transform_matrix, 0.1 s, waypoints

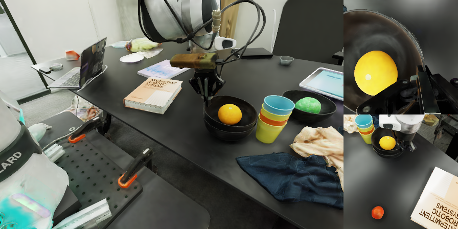R 516 -72 89, -1 -19 -98, -1 98 -19, 4. Camera 57 -314 405, 60 54 -59, 65 -76 -2
matrix: -1.000 -0.010 -0.009 0.516 -0.008 0.982 -0.188 -0.072 0.011 -0.188 -0.982 0.089; gripper: 0.004

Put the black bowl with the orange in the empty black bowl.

matrix: -1.000 -0.001 -0.003 0.520 0.000 0.979 -0.205 -0.073 0.003 -0.205 -0.979 0.084; gripper: 0.000
